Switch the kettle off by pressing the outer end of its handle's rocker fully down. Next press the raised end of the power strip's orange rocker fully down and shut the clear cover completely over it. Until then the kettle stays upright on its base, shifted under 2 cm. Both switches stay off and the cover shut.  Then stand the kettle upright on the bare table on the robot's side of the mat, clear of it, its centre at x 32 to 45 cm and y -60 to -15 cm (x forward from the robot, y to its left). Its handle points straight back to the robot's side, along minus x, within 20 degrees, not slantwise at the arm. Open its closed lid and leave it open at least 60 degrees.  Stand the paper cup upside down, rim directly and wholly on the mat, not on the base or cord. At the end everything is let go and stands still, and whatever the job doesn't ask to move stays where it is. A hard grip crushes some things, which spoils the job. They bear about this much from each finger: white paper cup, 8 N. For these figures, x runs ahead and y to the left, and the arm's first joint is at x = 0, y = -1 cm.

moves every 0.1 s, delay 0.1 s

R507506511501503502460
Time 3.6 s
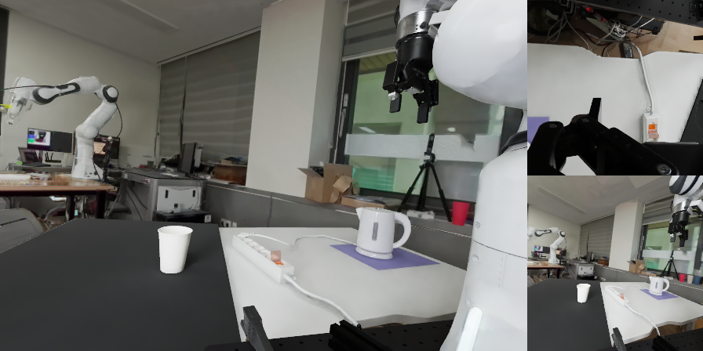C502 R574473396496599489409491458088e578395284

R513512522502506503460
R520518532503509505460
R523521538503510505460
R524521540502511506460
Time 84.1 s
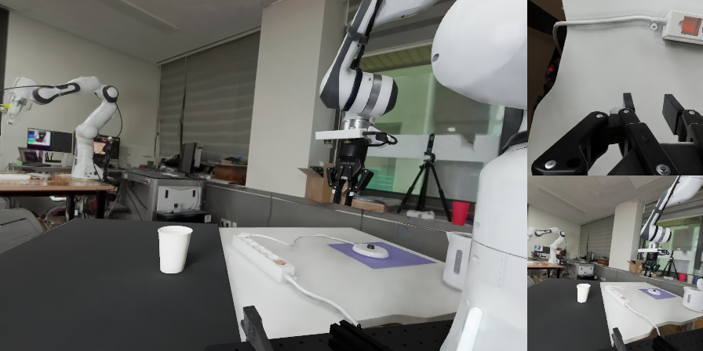C502 R553525429486598486440503580034e564392340

R451505499497498502500
R450505501497498502500
R450505502497498502500
R450505502497499502500
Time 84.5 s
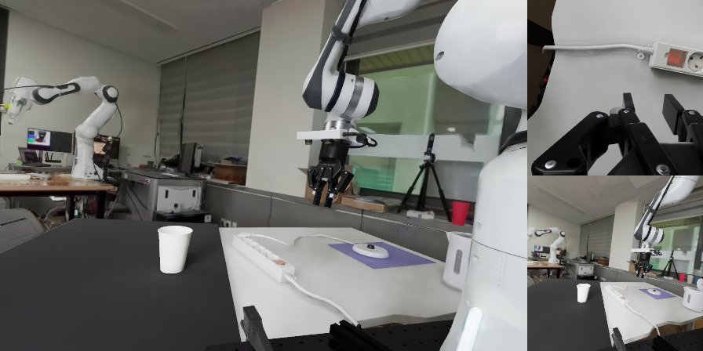C502 R537528427484597483435503576034e561393343

R450505502497499502500
R449505502497498502500
R449505502497498502500
R448505502497498502500
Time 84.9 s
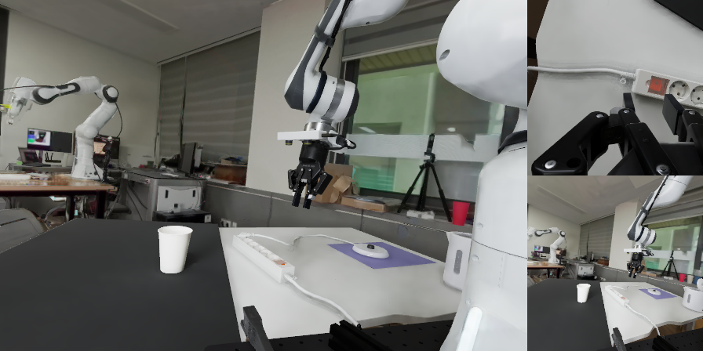C502 R525530427482596480433503574034e558394346

R448505502497498502500
R448505502497498502500
R448505502497498502500
R448504502497498502500
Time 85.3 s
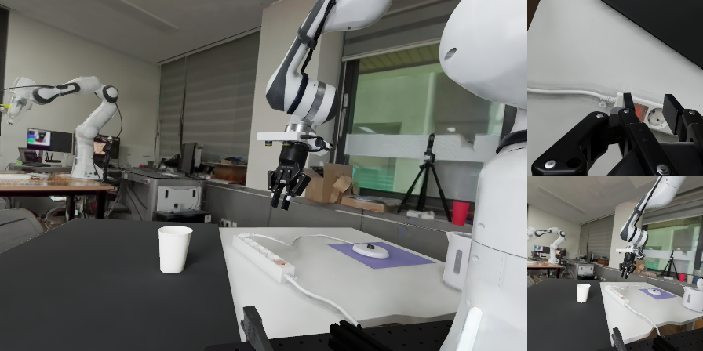C502 R508532426481596478429502570034e553397350

R447504501496498502500e479514516
R447504501496498502500e478515517
R447504501496498502500
R448504500495498502500
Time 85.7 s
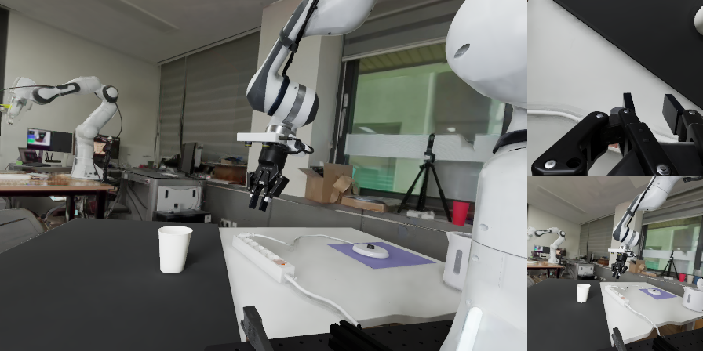C502 R494534426479595476426501567034e548400354

R449504500495498502500
R449503499494498502500
R448503498494498502500
R447502498494497502500
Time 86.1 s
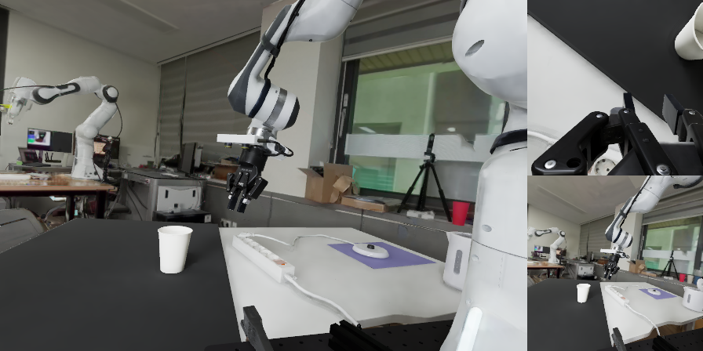C502 R479536426478594474423500564034e543404358

R447502498494497502500
R446502498494497502500
R446503498494498502500
R448504498494498501500
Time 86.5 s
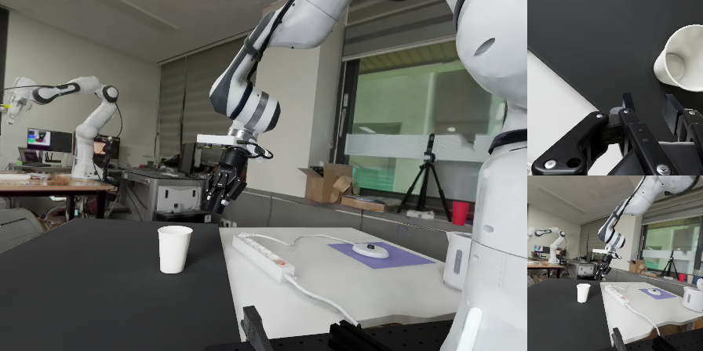C502 R465538425476593471421499561034e537410362

R452504498494498501500
R464502499494499501500
R471503500495500500500
R476504500496500500500
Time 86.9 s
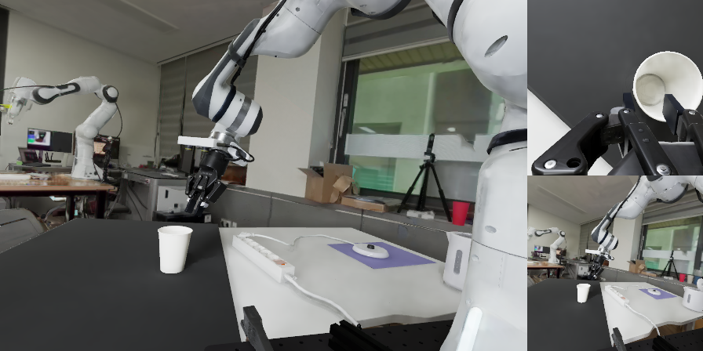C502 R453541424475592468419498558034e532416366

R478503500496501499500
R482501499496501499500
R484501499496501499500
R487500499496501499500
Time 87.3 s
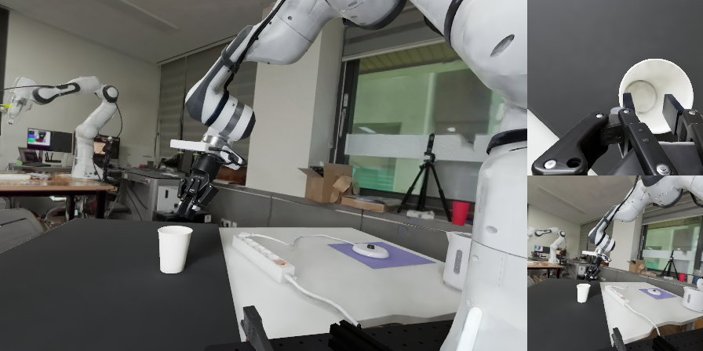C502 R447544425475591468418498558034e530419368

R488500498496501499500
R489500498497501498500
R488500498497501498500
R488500498497501498500
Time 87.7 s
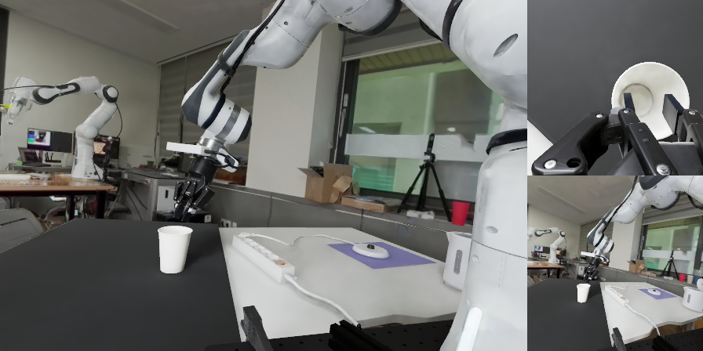C502 R445546425475591467418498558034e528422369

R490499499497501498500
R493498500497501498500
R496496500497501498500
R497495500497501498500
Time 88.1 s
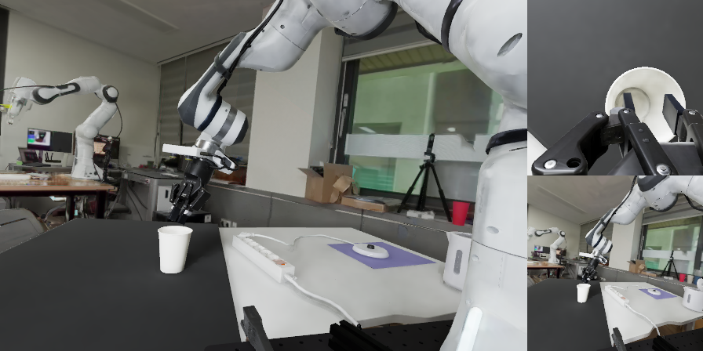C502 R443547424475591467418498558034e527423370

R498494499497501498500
R498493499497501498500
R499494499
R500497500
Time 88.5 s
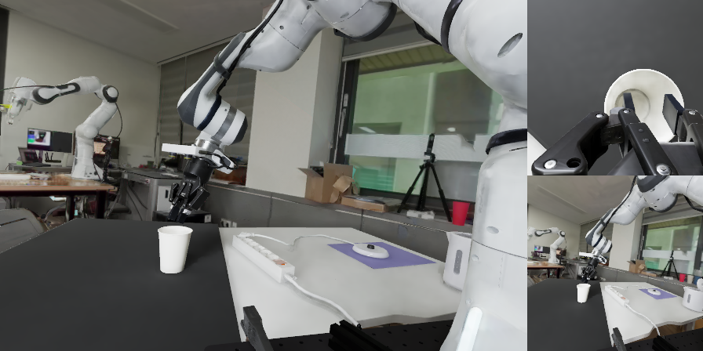C502 R442546424475591466419500558034e527424370

hold
hold
hold
hold
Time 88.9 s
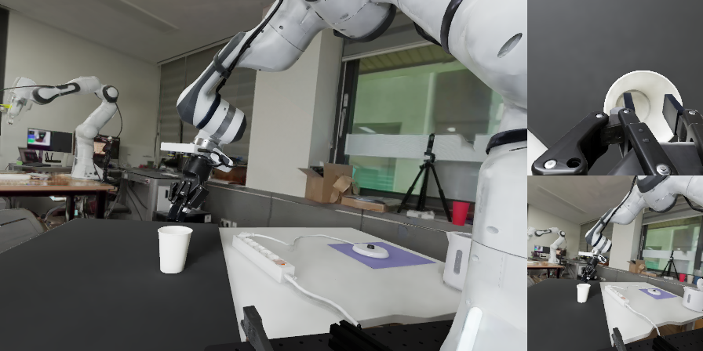C502 R442546424476591465419501558034e527424370

hold
hold
hold
hold
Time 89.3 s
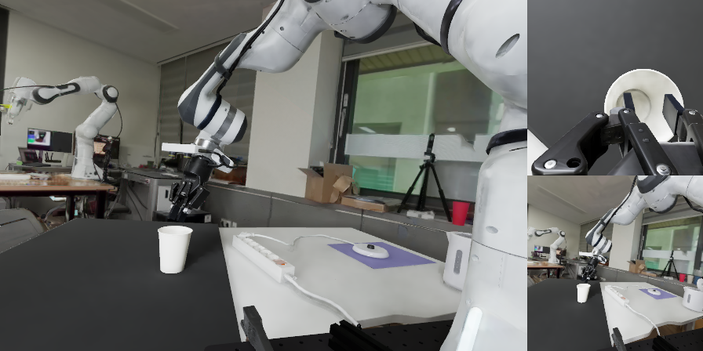C502 R442546424476590465419501559034e527424371

R499508500
R499517500
R499517500
R498521502
R497521503
R496517505
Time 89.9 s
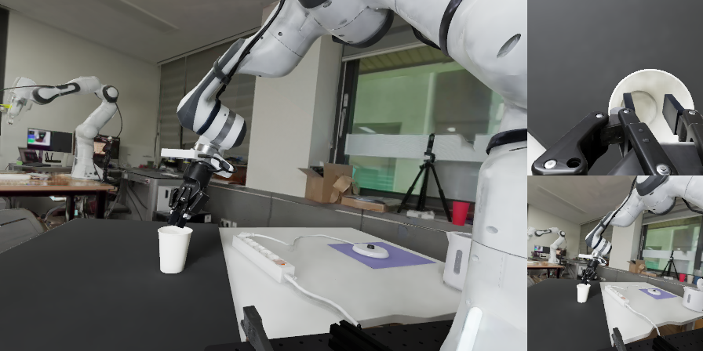C502 R443550423477590463419503559034e526426372

R496515505503500502500
R495514506503500502500
R495510505503499502517
R496507505503499502517
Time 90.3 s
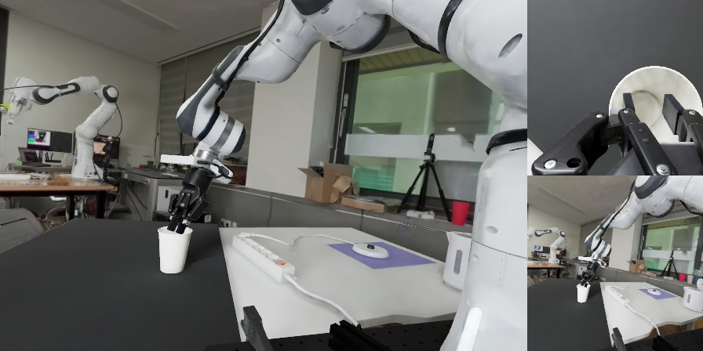C502 R443554423477590462419504559036e526428373

R496505506504499502514
R496504506504499502505
R497504505504499502500
R497504505503499502500
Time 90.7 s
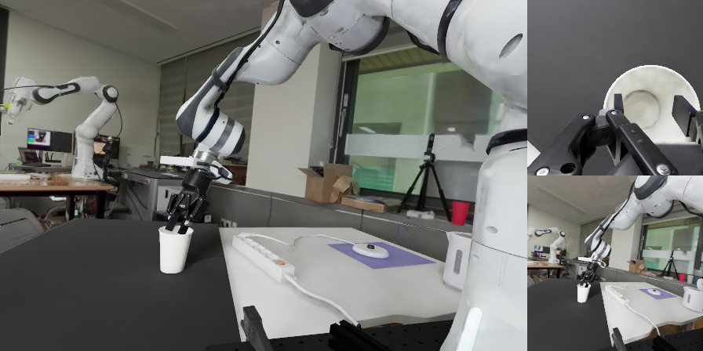C502 R443554423477590463419504559052e525429373

R498504503503499501500
R499503501
R499502500
hold
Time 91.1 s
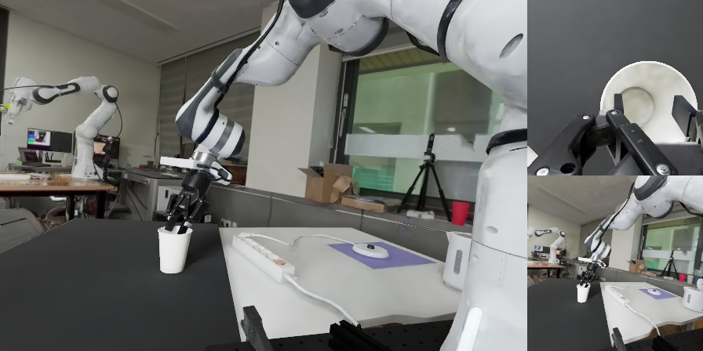C502 R442555425476590465419501559051e525429373

hold
R502501499
R502503499
R503504500
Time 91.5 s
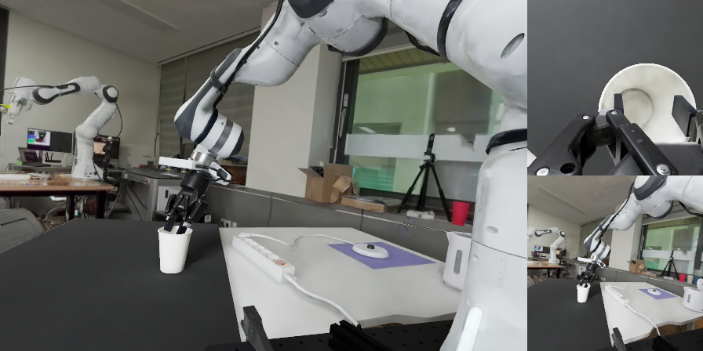C502 R441555424476591465419501558051e525430373

R502506500
R502506500
R502506500
R502506500
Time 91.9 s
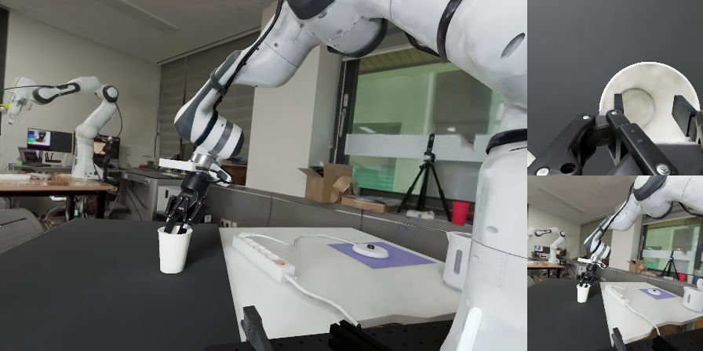C502 R442557424476591465419501558051e525430373

R501506500
R501506500
R501507500
R502507500
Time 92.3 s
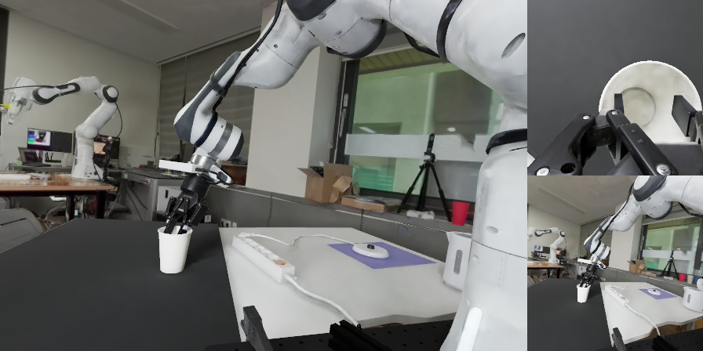C502 R442557424476591465419501558051e524431373

R502506500
R502506500
R501506500
R501506500
R501505500
R501505500
R501504500
R501504500
R501497500
R501490500
R500483500
R500476500
R500476500
R500477499
R501480498
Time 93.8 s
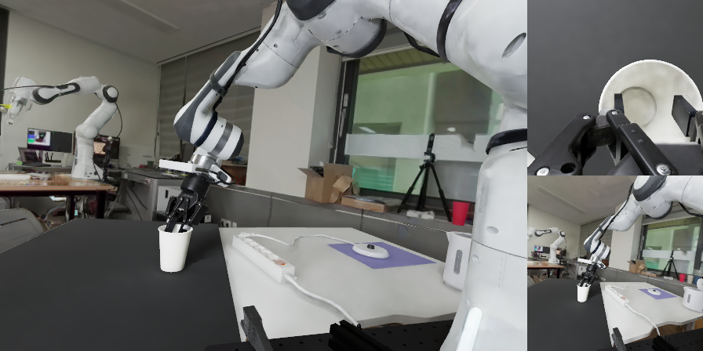C502 R441557425476591466419500558051e524430373

R502483497
R502486496
R502490496
R502495497
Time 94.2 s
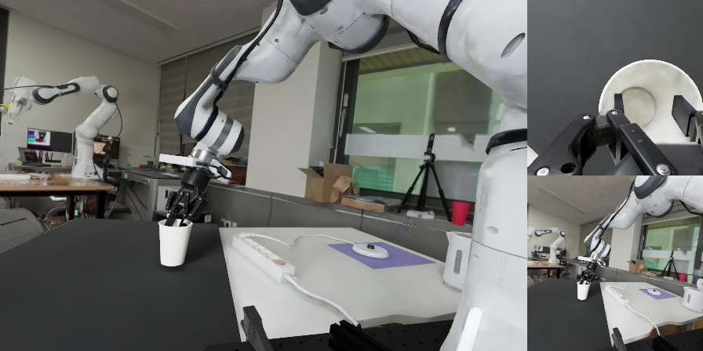C502 R441553425476591466418500558051e525429372

R502499497
R502502498
R501502498
hold
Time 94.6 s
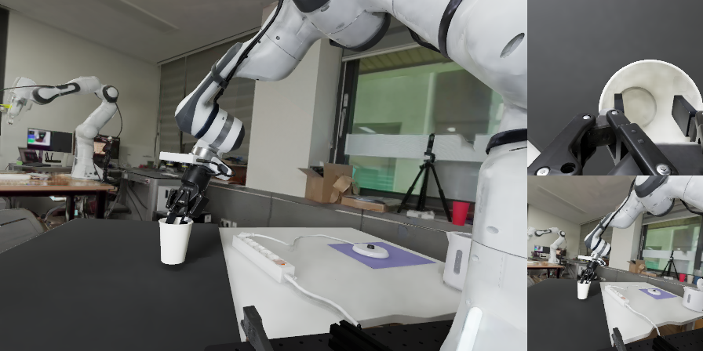C502 R442552424476591465419501558051e525428372

hold
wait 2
R497500498506500496500
R495499495513500492500
R493499493519500488500
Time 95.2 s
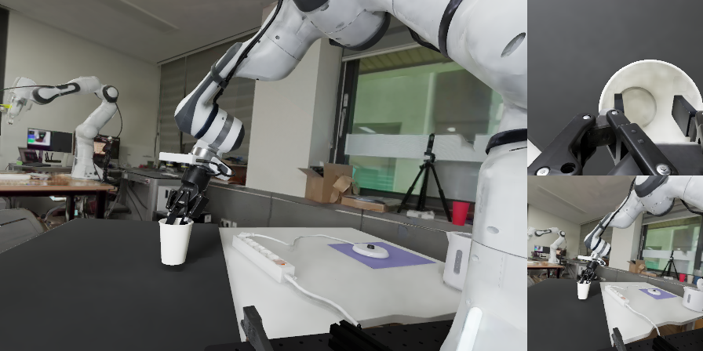C502 R442552424478592466419502559051e524427371

R492499490523500486500
R493499489524500485500
R495500491524500486500
R497502493523500486500
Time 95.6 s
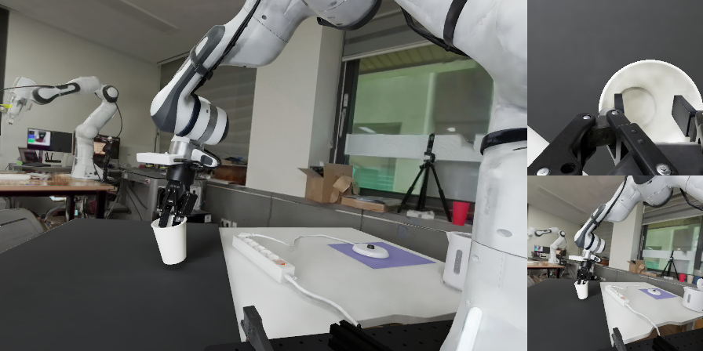C502 R439552421493599486419502559051e518423361

R498504495523499486500
R497506496523499486500
R495508496523499486500
R493511496523499487500
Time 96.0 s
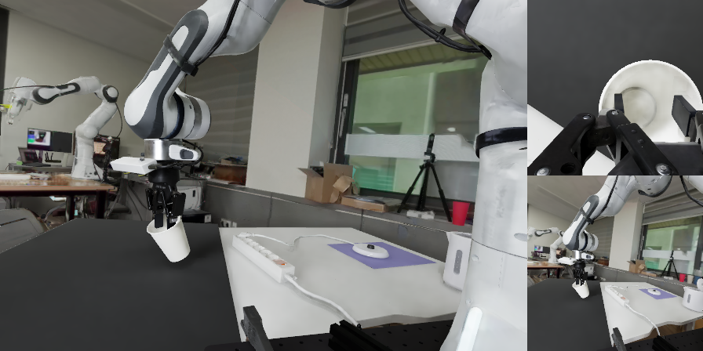C502 R438551418509599508420503560051e510422350

R492515497523498486500
R493520498523498485500
R493522499522498484500
R491523501523498483500
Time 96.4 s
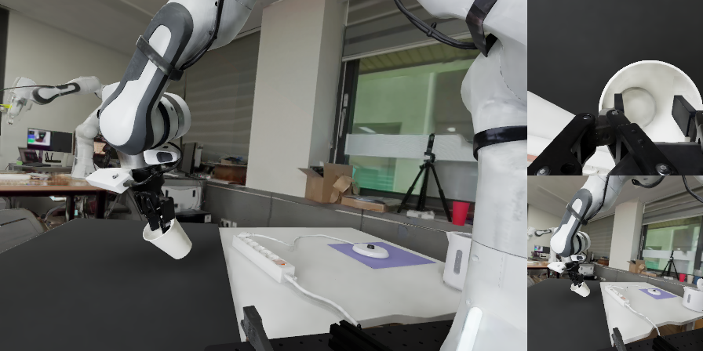C502 R438552415521594527420500560051e504424340

R488522503523498483500
R487523504523498483500
R486525504524498483500
R487526505523498483500
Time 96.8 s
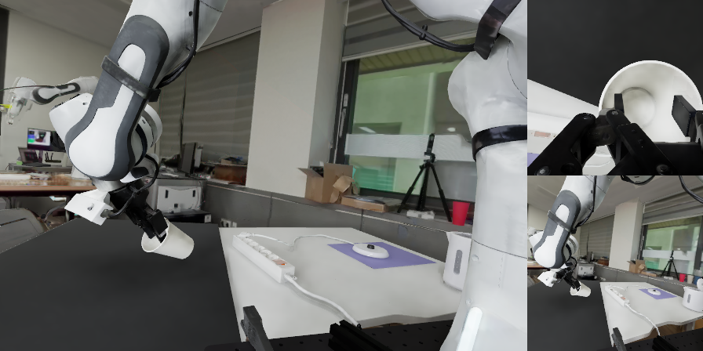C502 R438556413537580548421500561051e495434329

R486527505522497484500
R487527505519497486500
R487527506516497488500
R488525506512497490500
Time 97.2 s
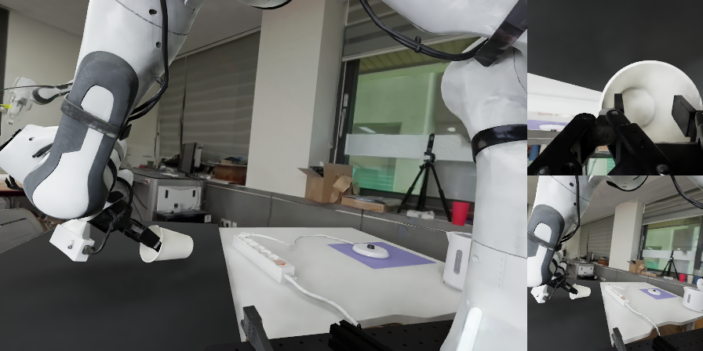C502 R437561412547563562421499561051e489447322

R489524506509497492500
R491520506506497494500
R492519505504497495500
R494519504502498496500
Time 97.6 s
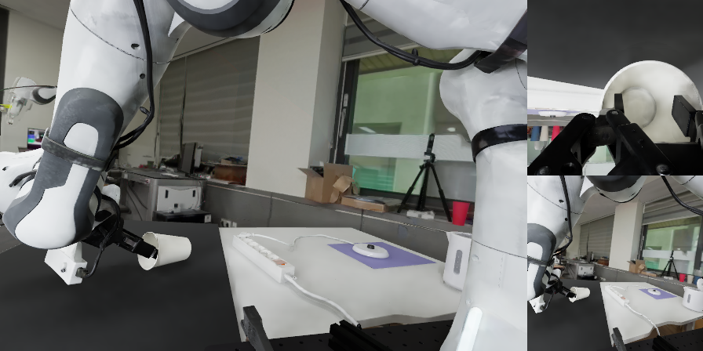C502 R435565412550555567421498561051e487457321

R495517503501498497500
R495519502500498497500
R496520502500498497500
R497520502500498497500
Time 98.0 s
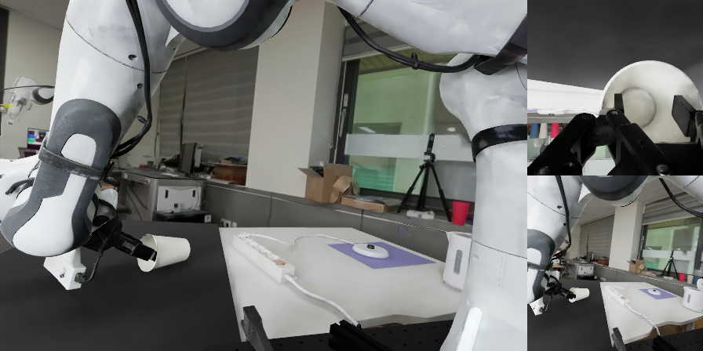C502 R435566413550553568420498561051e486459321

R497519502500498497500
R498517502499498497500
R497515502499499497500
R497514502499499497500
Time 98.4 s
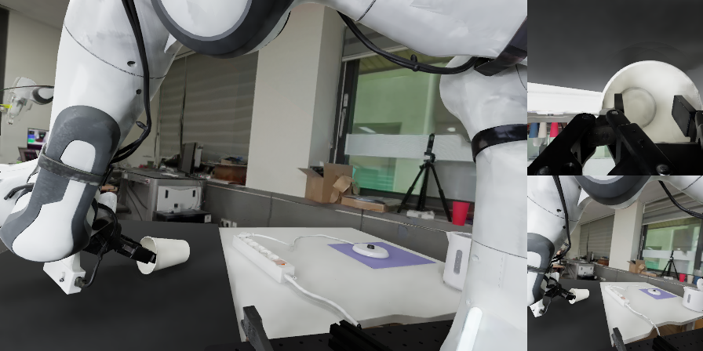C502 R435567413550553568420498560051e486461321

R497514501499499498484
R497514501499498498484
R497511500498498498487
R497506500
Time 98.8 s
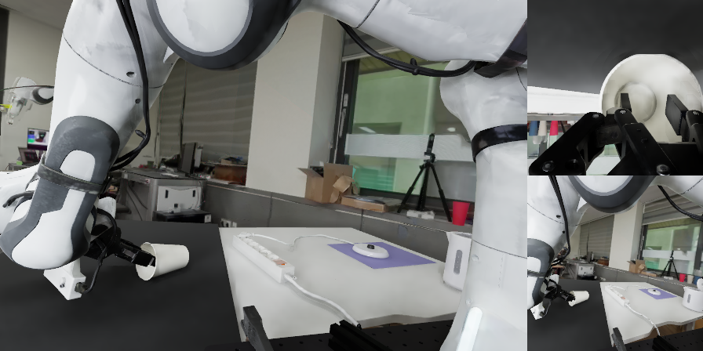C502 R435570413551552569420498560037e486464321

R497500500
R500500500500500500500
R500500500
hold
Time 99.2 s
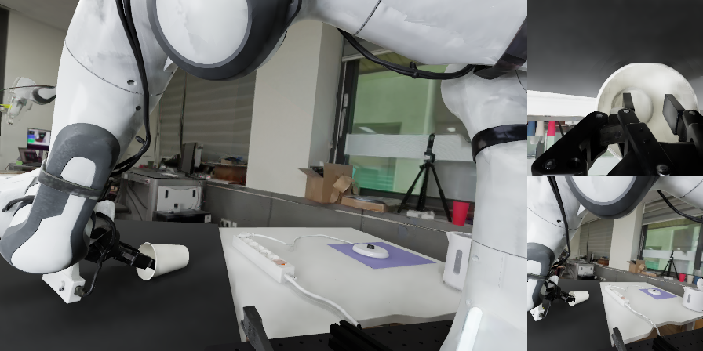C502 R434571414551552569420499559035e486465323

R501501499
R502501499
R502501499
R502501499
